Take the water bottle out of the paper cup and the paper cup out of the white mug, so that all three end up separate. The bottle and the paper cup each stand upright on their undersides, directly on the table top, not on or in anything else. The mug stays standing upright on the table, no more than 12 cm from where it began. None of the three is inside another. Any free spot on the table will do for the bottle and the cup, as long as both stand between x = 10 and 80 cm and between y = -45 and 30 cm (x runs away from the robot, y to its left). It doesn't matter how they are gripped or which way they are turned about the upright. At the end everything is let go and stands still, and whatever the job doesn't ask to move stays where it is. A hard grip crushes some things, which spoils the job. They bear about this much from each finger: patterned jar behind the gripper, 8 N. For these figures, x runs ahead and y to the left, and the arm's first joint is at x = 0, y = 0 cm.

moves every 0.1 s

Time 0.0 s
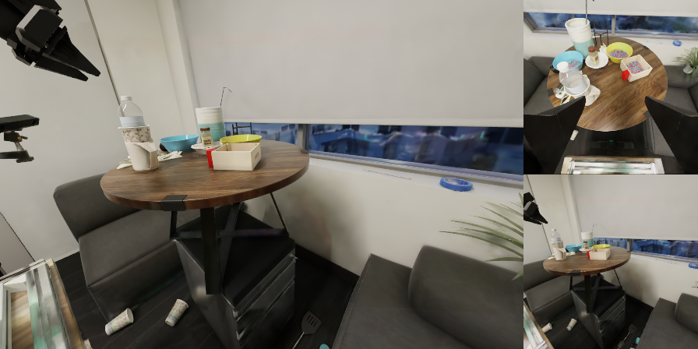C522 R408483359544566561581500442086

R496505507503498498500
R491510513507496496500
R485518523512493494500
R482521529515491492500
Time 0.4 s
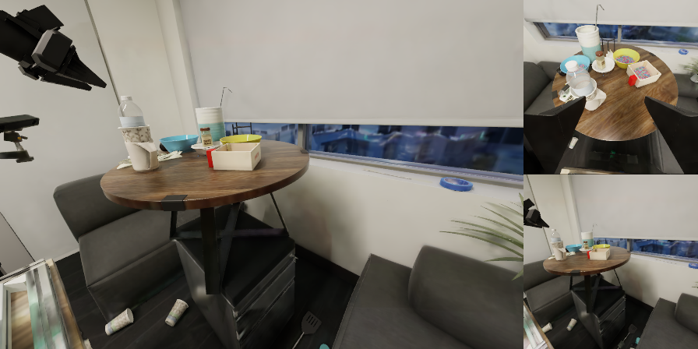C522 R404489365543556571585501448086

R479524532517490491500
R478524532517490491500
R479522531517490491500
R480522530516490492500
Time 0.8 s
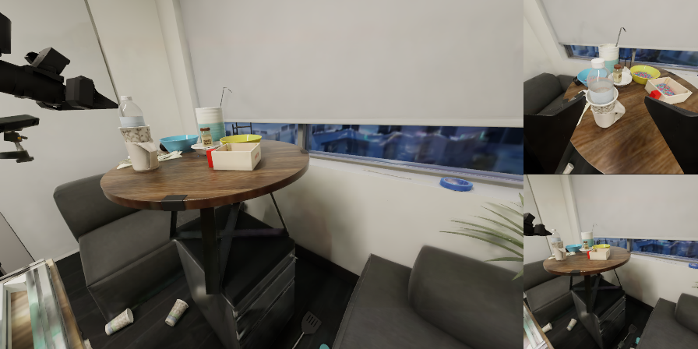C522 R395499378537532587592501461086

R486517521512493494500
R490511514508496496500
R496504506503499498500
R499502502
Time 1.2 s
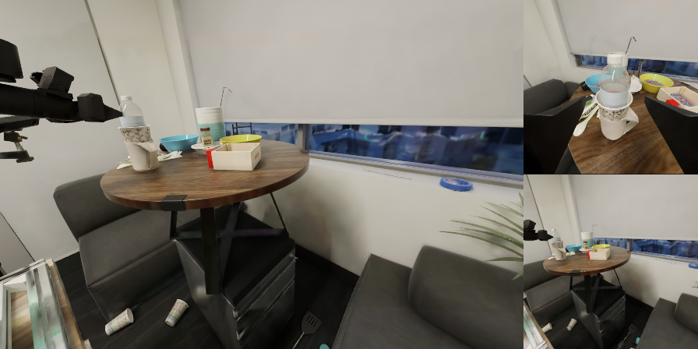C522 R391503384533522592594500467086

hold
hold
hold
R504500511
R507501522
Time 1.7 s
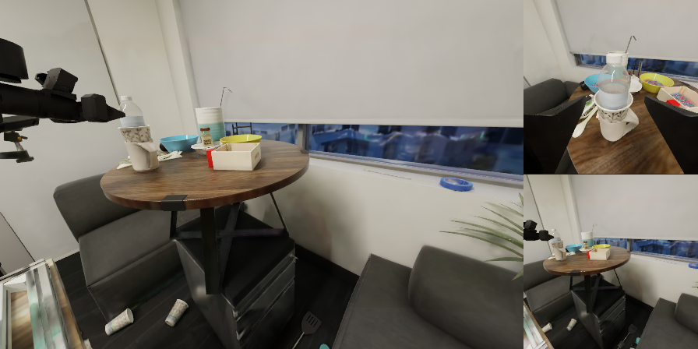C522 R393503386533522592594500466086

R509502528
R510504528
R509505525500500500495
R507505522500499500495
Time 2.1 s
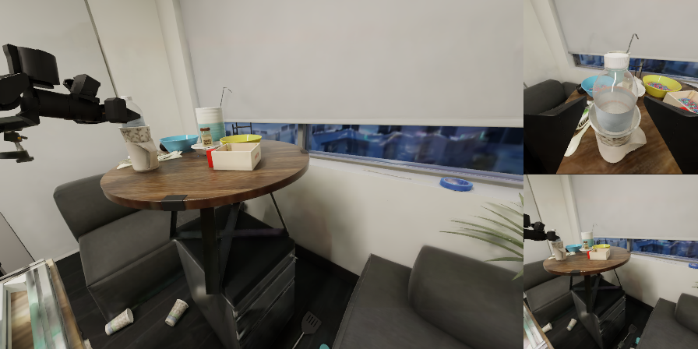C522 R396505397533522592594500466081

R504502513501500500492
R502501504500500500492
R500500501500500500492
R500500500500500500492
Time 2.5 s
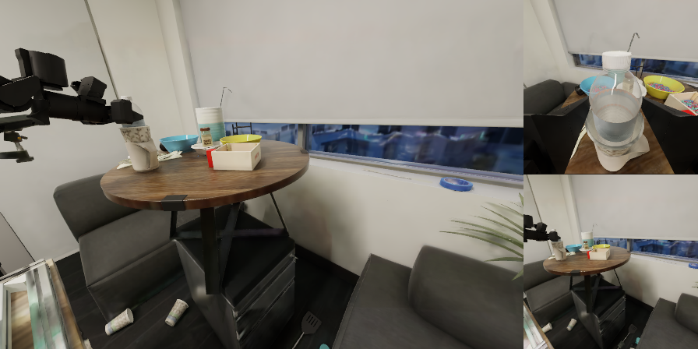C522 R397506399533522592594500466066

R501499500500500500492
R500500500500500500495
R500500500500500500495
R500500500500500500495
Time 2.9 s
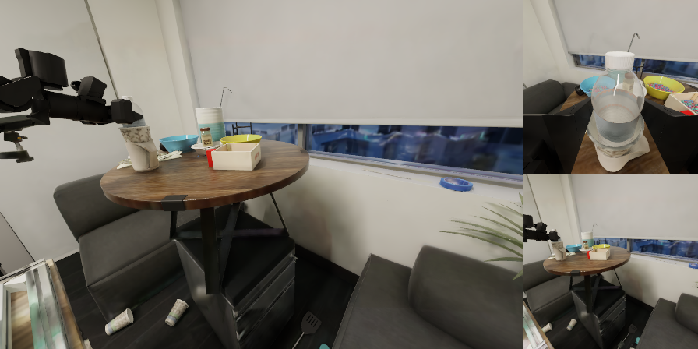C522 R397506399533522592594500467061

hold
R500489500500500500495
R500478500500500500495
R500459500500500500507
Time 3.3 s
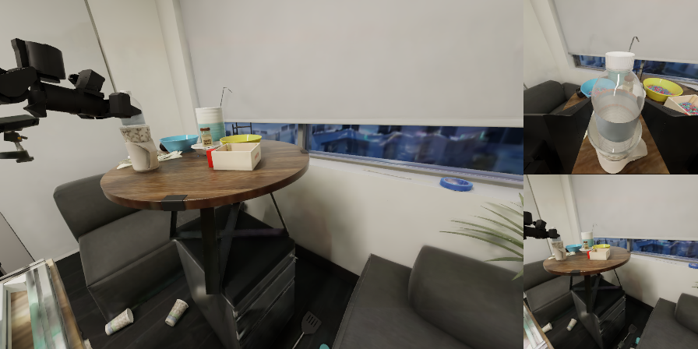C522 R397500399533522592594500467060

R500446500
R500442500
R500445499
R500460499
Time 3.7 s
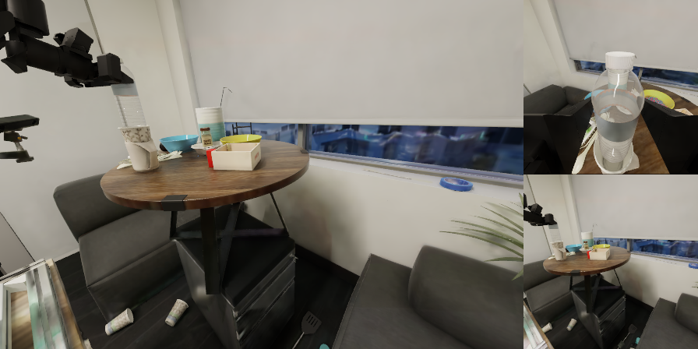C522 R397478400533522592594500466060

R500474500
R500490500
R500496500
hold
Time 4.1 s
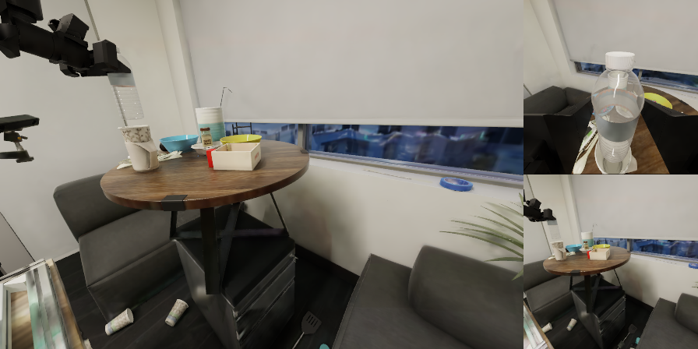C522 R397474400533522592594500466060

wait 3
R511501498500502500500
R521500495500505500500
R541500492500509500500
R554499489500512500500
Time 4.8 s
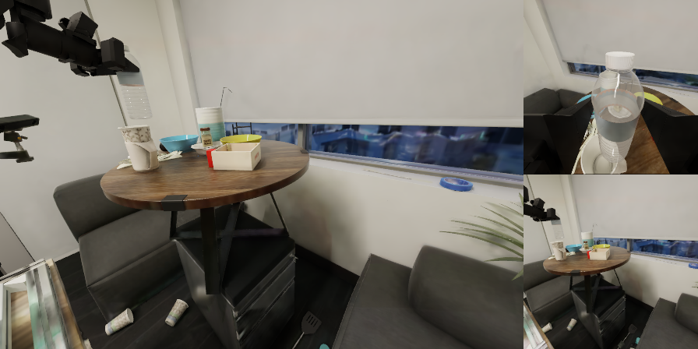C522 R409474398541522589591500458060

R564500486500514500500
R564500486501514500500
R560511487500513500500
R555522489500512500500
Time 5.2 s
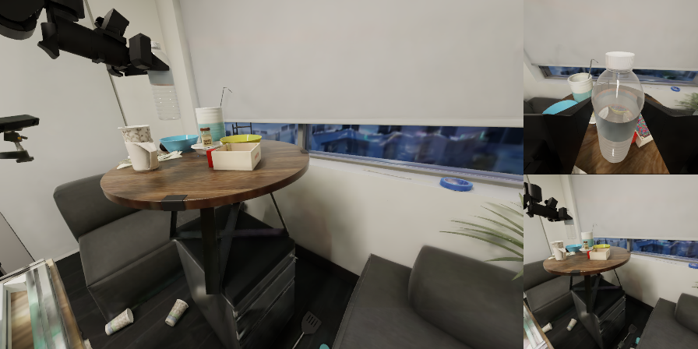C522 R434477392557522579581500442060

R531543494500507500500
R510559498
R500566500
R500565500
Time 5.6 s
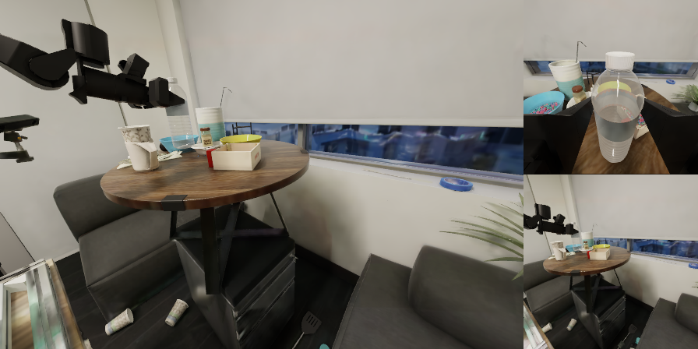C522 R438497391560522577579500438060

R500553500
R500543500
R500527500
R500517500
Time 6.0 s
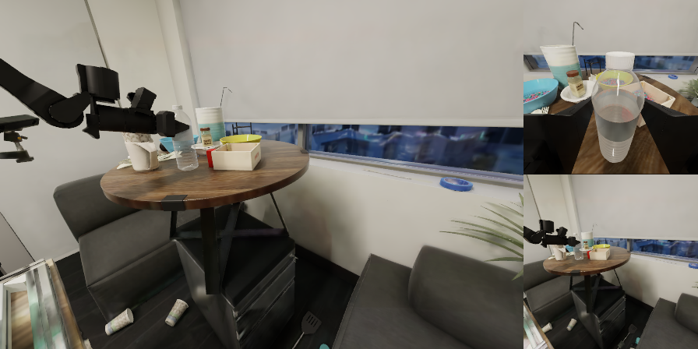C522 R438515390560522577579500438060

R500507500
R500503500
hold
hold
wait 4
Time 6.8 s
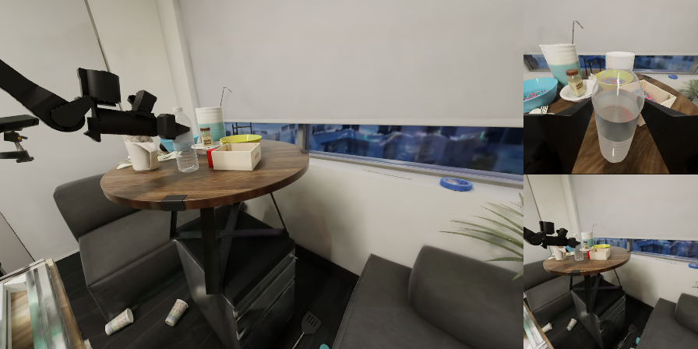C522 R438516390560522577579500438060

R500500499500500500526
R500500499500500500526
R500500499500500500515
hold
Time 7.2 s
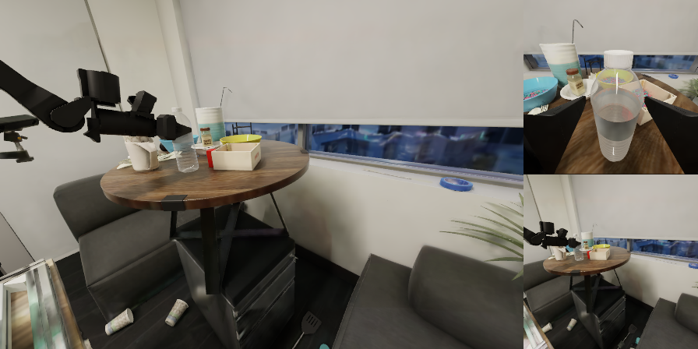C522 R438516390560522577579500438086

R489498485
R477498470
R462498460
R451497457
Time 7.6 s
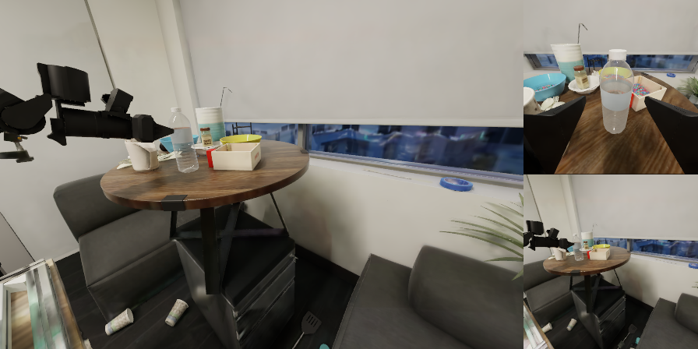C522 R427515378560522577579500439086

R439498475500492500500
R433499493500484500500
R434500514500480500500
R438501525500481500500
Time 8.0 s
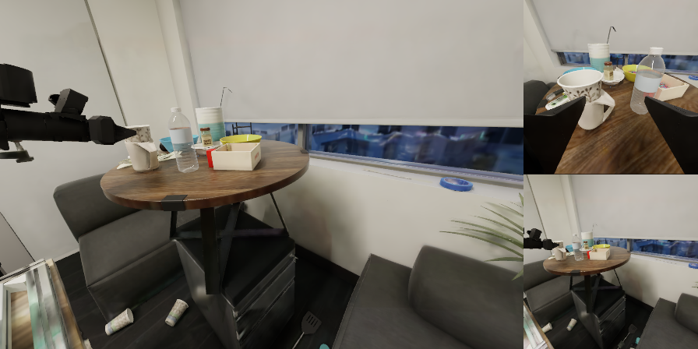C522 R404515376545522586589500454086

R456500522500486500500
R472500514501491500500
R489501506500496500500
R496500503
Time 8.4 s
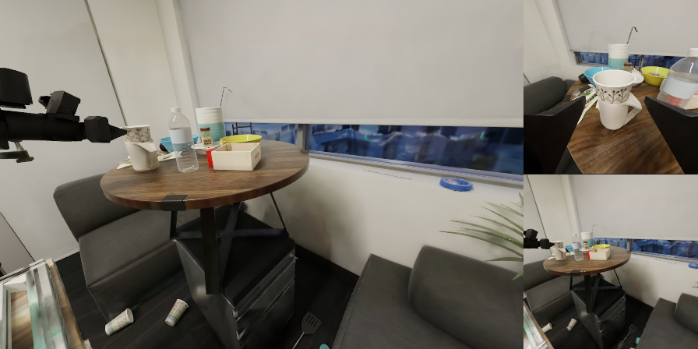C522 R391515383532522592594500467086

hold
hold
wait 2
R504503513
R508505527
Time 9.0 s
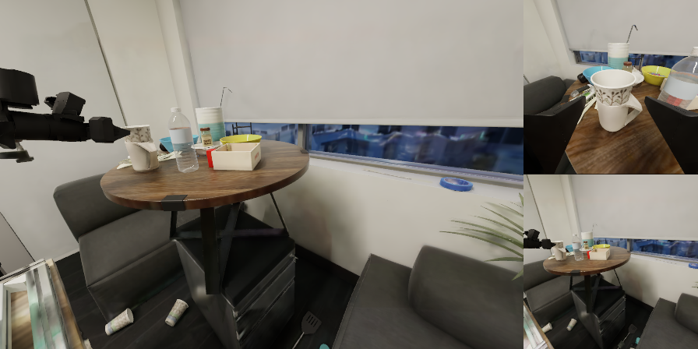C522 R392515384532522592594500467086

R509505530
R508505527
R508504523
R507504522
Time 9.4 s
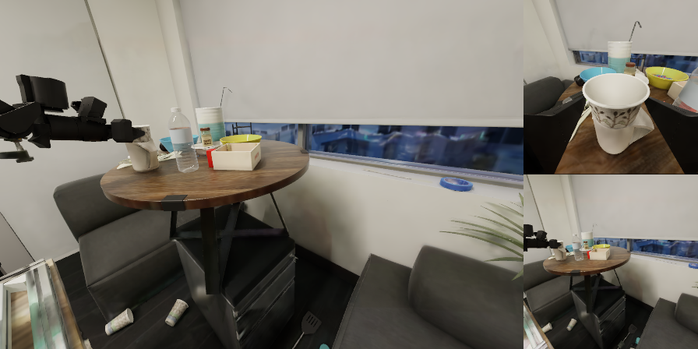C522 R396518396532522592594500467086

R504503513500500500495
R501501505500500500495
R500500501500500500495
hold
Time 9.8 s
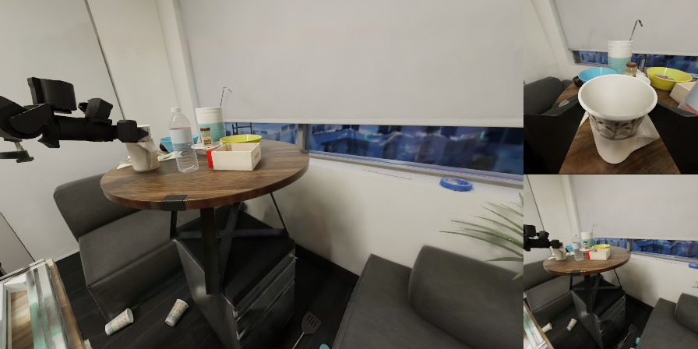C522 R396518399532522592594500467079

hold
hold
hold
R501487500500500500495
R500475500500500500509
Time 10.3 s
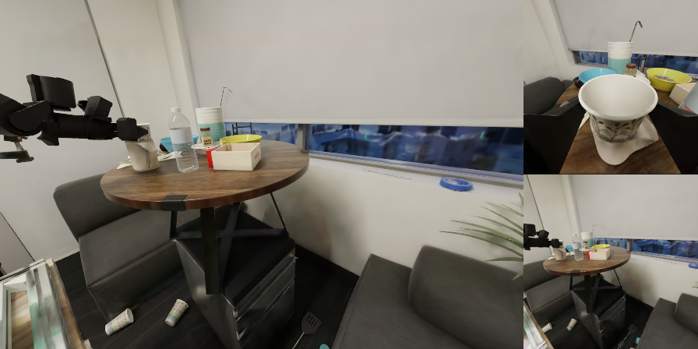C522 R396517399532522592594500467078

R500457500
R500448500
R500456500
R499470499
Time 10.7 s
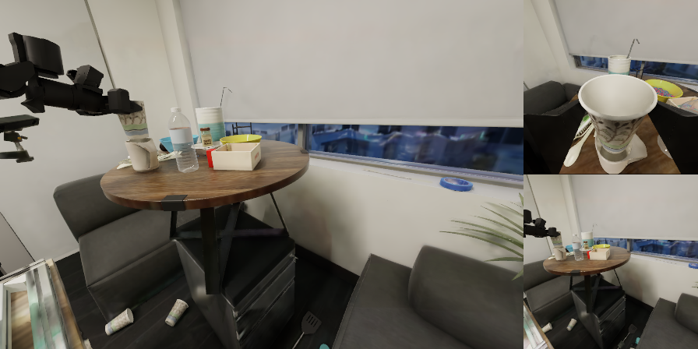C522 R397498399532522592594500467079

R500487499
R500495500
hold
hold
R506500491500503500500
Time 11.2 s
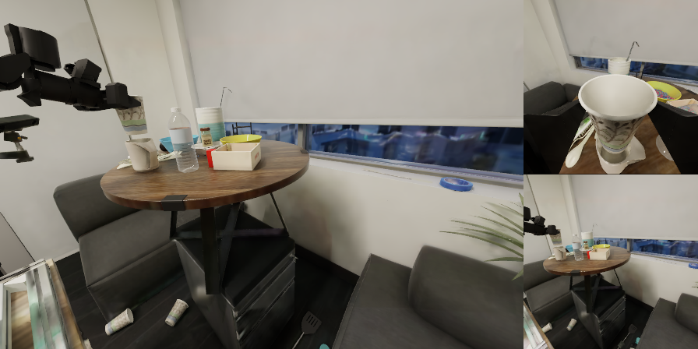C522 R397496399532522592594500467079

R514500481500505500500
R527503465500511500500
R536508454500515500500
R538520450500518500500
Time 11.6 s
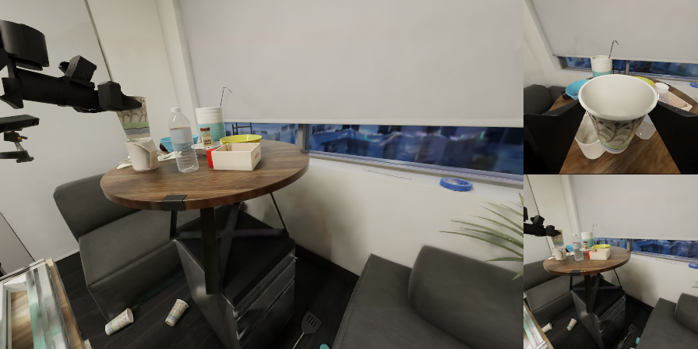C522 R408498384547522585588500452079

R536530452500518500500
R527545463500511500500
R521555472500504500500
R510551486
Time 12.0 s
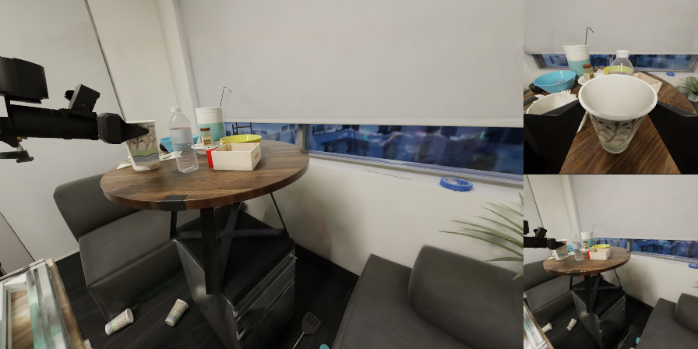C522 R418514371558522578580500440079

R504542494
R501528499
R500519499
R500509499
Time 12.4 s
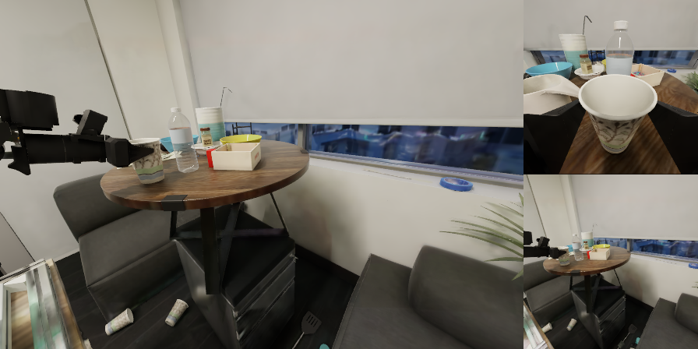C522 R419526369558522578580500440079

R500504499
R499502500
hold
hold
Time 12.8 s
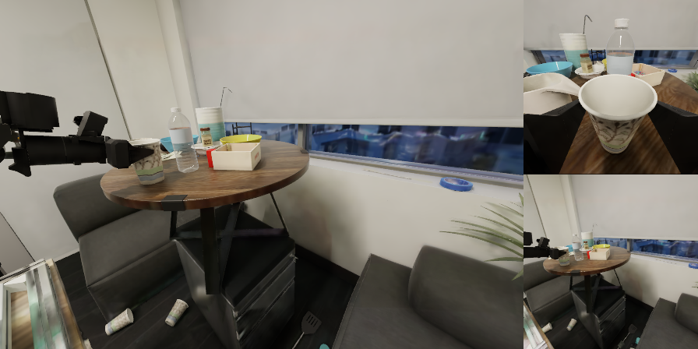C522 R419527369558522578580500441079

hold
hold
R500501499500500500514
R500500500500500500507
R500500500
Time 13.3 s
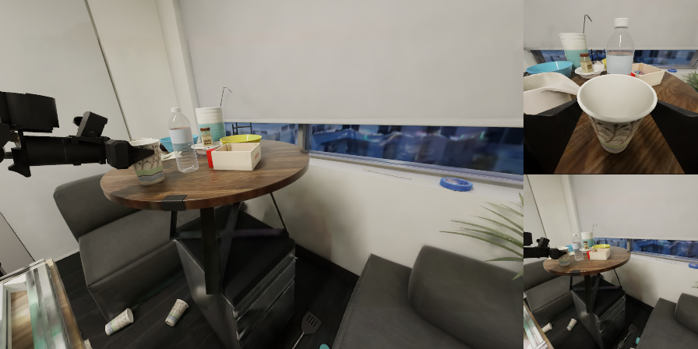C522 R419527369558522578580500440087

hold
R491497486
R482494474
R476485468
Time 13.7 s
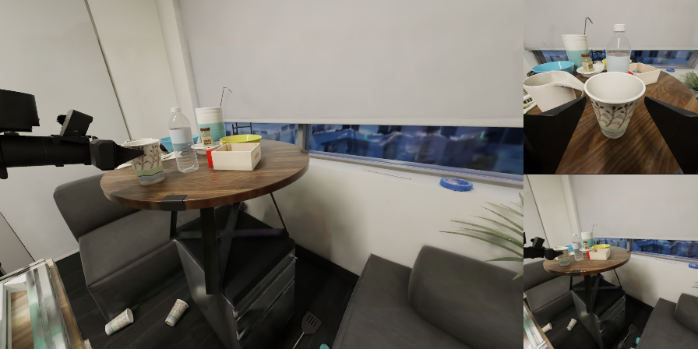C522 R415526364558522578580500440085

R475476467
R484467478
R493462490
R499474498
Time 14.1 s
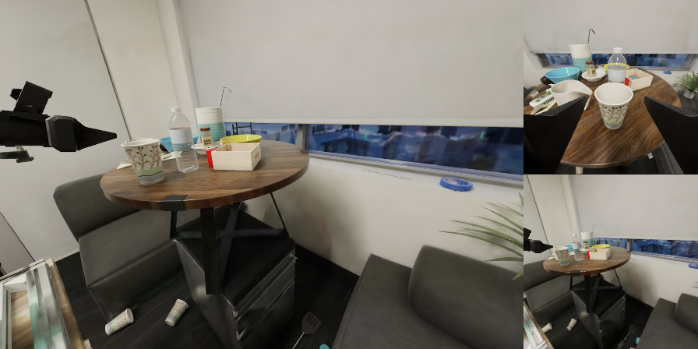C522 R409513355558522578580500440085

R499491499
hold
hold
hold
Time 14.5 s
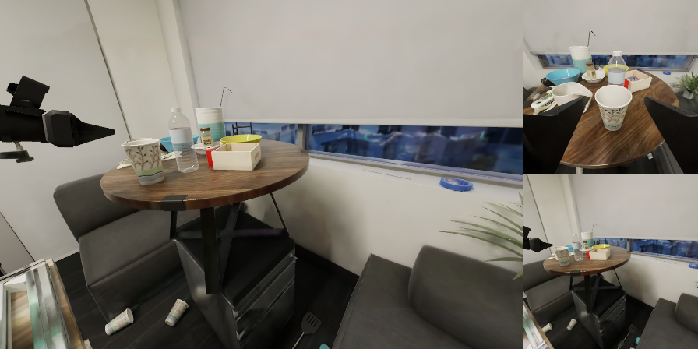C522 R409511355558522578580500440085

hold
hold
hold
hold
